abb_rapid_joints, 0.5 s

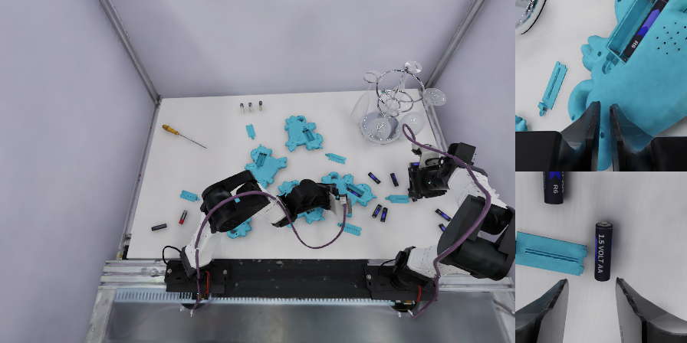R joints -25 81 46 -32 -15 -33, 263 -396 53, 42 9 -90, 20 -98 0, 36. L joints -60 120 51 53 3 47, 283 -134 46, 45 -84 -30, -72 -14 -69, 8. Camera -152 50 934, 48 8 -87, 4 -100 -6
T_ROB_R: MoveAbsJ [-25.2,81.0,45.6,-32.5,-14.8,-33.3], vmax, fine, tool0;
T_ROB_R: g_MoveTo 35.8;
T_ROB_L: MoveAbsJ [-59.6,120.2,50.5,52.5,2.5,47.2], vmax, fine, tool0;
T_ROB_L: g_MoveTo 8.1;

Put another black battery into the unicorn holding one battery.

T_ROB_R: MoveAbsJ [-26.6,86.0,43.0,-25.9,-14.6,-33.8], vmax, fine, tool0;
T_ROB_R: g_MoveTo 36.1;
T_ROB_L: MoveAbsJ [-59.4,120.8,49.7,48.4,2.5,46.7], vmax, fine, tool0;
T_ROB_L: g_MoveTo 8.8;
